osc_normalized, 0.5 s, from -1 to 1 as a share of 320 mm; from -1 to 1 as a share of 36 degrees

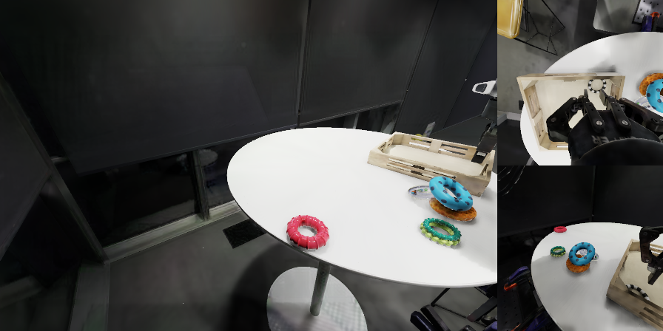R 405 -290 85, 0 -1 -100, -17 99 0, 34. Camera 282 555 372, 77 -42 -47, -50 -87 -4

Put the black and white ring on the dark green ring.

[-0.001, -0.003, 0.000, 0.000, 0.000, 0.000, 0.24]
